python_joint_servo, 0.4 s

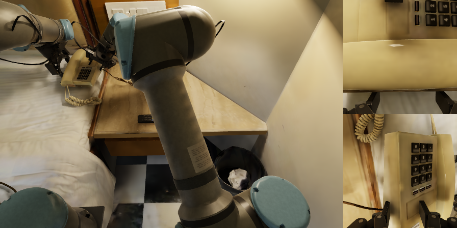R joints 111 -36 69 -152 -64 216, 723 299 133, 22 58 -78, 7 79 61, 49. L joints 100 -43 73 -121 -104 109, 732 446 99, 4 -26 -97, -99 15 -9, 87. Camera -131 -32 762, 64 -2 -76, -5 -100 -2
right.servo_j([1.939, -0.624, 1.212, -2.652, -1.111, 3.775])
right.gripper.move(0.049)
left.servo_j([1.749, -0.748, 1.275, -2.120, -1.819, 1.898])
left.gripper.move(0.087)

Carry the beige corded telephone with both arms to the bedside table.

right.servo_j([1.855, -0.724, 1.418, -2.753, -1.073, 3.720])
right.gripper.move(0.038)
left.servo_j([1.650, -0.805, 1.387, -2.194, -1.814, 1.825])
